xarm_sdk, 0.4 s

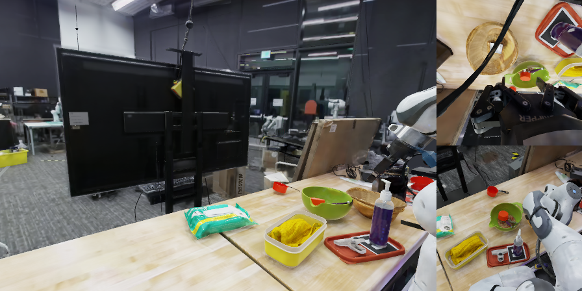R 261 -337 179, 47 8 -88, -9 99 4, 82. Camera -20 613 429, 79 -59 -18, -60 -80 3
arm.set_servo_cartesian([261.5, -337.4, 178.8, 177.4, 28.4, -175.9])
arm.set_gripper_position(779)

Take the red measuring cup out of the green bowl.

arm.set_servo_cartesian([351.8, -309.9, 161.1, 175.7, 14.9, -207.6])
arm.set_gripper_position(715)
